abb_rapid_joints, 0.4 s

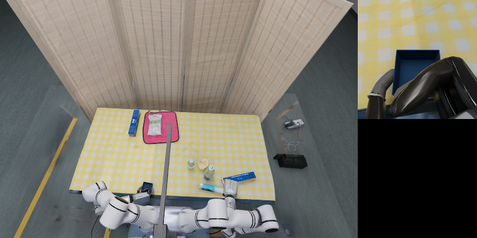R joints 1 -76 -11 -123 -71 96 -51, 213 -344 127, 17 24 -96, 98 -15 14, 67, tips -17 86 132, -25 143 137, -30 87 92, -42 91 72, -59 88 68. L joints -27 -104 38 -55 113 92 88, 198 169 48, 70 -9 -71, -13 -99 0, 63, tips 8 84 129, 24 136 140, 32 81 94, 39 80 74, 53 87 60. Camera -103 -29 1418, 54 1 -84, 6 -100 3
T_ROB_R: MoveAbsJ [1.1,-75.8,-11.2,-123.2,-71.2,96.2,-51.3], vmax, fine, tool0;
T_ROB_R: g_MoveTo 67.5;
T_ROB_R: Set_thumb [-16.7,86.2,131.7];
T_ROB_R: Set_index [-25.2,142.5,137.5];
T_ROB_R: Set_middle [-29.9,86.7,92.1];
T_ROB_R: Set_ring [-41.7,91.5,71.5];
T_ROB_R: Set_little [-59.0,88.1,68.2];
T_ROB_L: MoveAbsJ [-27.1,-104.0,37.5,-54.7,112.8,91.7,88.0], vmax, fine, tool0;
T_ROB_L: g_MoveTo 63.3;
T_ROB_L: Set_thumb [8.1,83.7,128.8];
T_ROB_L: Set_index [24.4,136.4,140.1];
T_ROB_L: Set_middle [31.9,81.5,93.9];
T_ROB_L: Set_ring [38.8,80.3,74.0];
T_ROB_L: Set_little [53.1,87.1,59.8];

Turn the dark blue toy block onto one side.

T_ROB_R: g_MoveTo 65.9;
T_ROB_R: Set_thumb [-16.7,85.8,131.9];
T_ROB_R: Set_index [-25.2,142.8,137.5];
T_ROB_L: MoveAbsJ [-27.5,-103.5,37.4,-55.9,112.8,91.6,88.4], vmax, fine, tool0;
T_ROB_L: g_MoveTo 37.1;
